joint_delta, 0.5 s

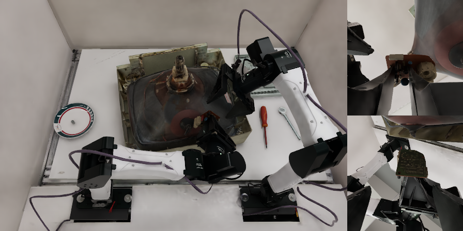R joints 18 89 101 -85 -42 34, 221 -100 310, -3 69 -73, -19 -72 -67, 91. L joints -87 99 75 -18 -66 87, 191 -79 264, 92 -26 -30, -7 64 -77, 24. Camera -172 37 964, 48 1 -87, 0 -100 -1

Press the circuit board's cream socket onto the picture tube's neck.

R538462366624508565499 L500500500500500500476
